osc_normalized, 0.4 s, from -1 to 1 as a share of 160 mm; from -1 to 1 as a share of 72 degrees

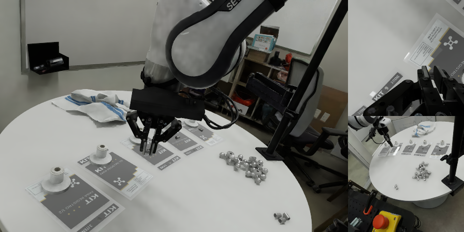R 637 58 89, -1 -2 -100, 78 63 -2, 14. Camera 380 460 403, 43 -81 -41, -80 -55 25

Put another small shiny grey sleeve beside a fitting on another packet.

[0.108, 0.061, -0.214, -0.001, -0.003, 0.119, 1.00]
